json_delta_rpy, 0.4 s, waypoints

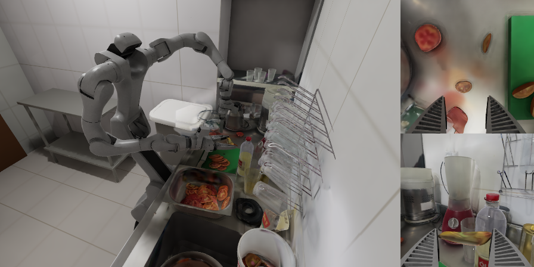R 509 92 210, 79 58 -18, 60 -80 1, 89. L 394 397 93, -1 0 -100, 0 -100 0, 70. Camera 656 -802 878, -28 77 -56, 94 34 0

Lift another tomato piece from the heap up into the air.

{"right": {"position": {"x": 4.9, "y": -15.0, "z": -1.9}, "rotation": {"roll": 0.2, "pitch": 0.1, "yaw": -1.4}, "grip": 0.70}, "left": {"position": {"x": 1.4, "y": 3.8, "z": -12.8}, "rotation": {"roll": -0.1, "pitch": -0.2, "yaw": 2.3}, "grip": 0.60}}
